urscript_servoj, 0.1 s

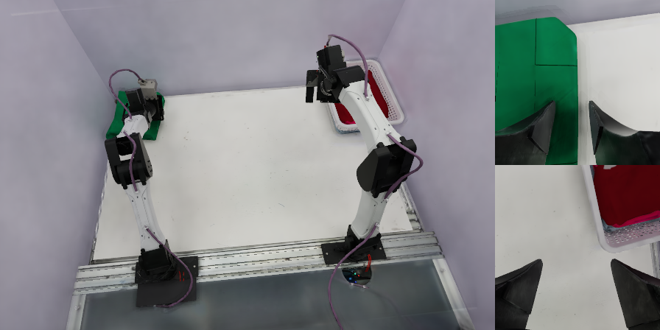R joints 10 109 113 -56 21 14, 467 -270 240, 62 -24 -75, -22 -97 12, 89. L joints 8 143 111 -4 12 9, 643 371 40, 81 -9 -57, -12 -99 0, 42. Camera -162 47 964, 48 -3 -88, -9 -100 -1
servoj([0.1814, 1.9099, 1.9683, -0.9721, 0.3644, 0.2396]) # right
rq_move(0) # right
servoj([0.1430, 2.4907, 1.9407, -0.0698, 0.2153, 0.1591]) # left
rq_move(136) # left

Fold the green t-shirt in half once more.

servoj([0.1452, 2.4932, 1.9430, -0.0720, 0.2144, 0.1606]) # left
rq_move(255) # left
